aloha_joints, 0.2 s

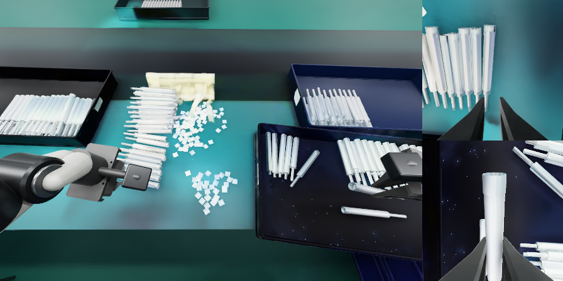R joints -51 54 -56 -97 10 27 -62, 472 -186 128, 1 34 -94, 100 -9 -2, 15. L joints -43 57 -44 -75 -19 -8 -61, 518 378 95, 17 -6 -98, -97 17 -18, 15. Camera 379 168 488, 52 -2 -85, -2 -100 1
[-0.748, 0.998, -0.764, -1.307, -0.338, -0.132, -1.067, 0.16, -0.895, 0.940, -0.984, -1.700, 0.169, 0.477, -1.086, 0.16]

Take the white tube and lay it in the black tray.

[-0.755, 0.932, -0.812, -1.271, -0.584, -0.012, -1.006, 0.16, -0.937, 0.870, -1.074, -1.637, -0.004, 0.597, -1.108, 0.00]
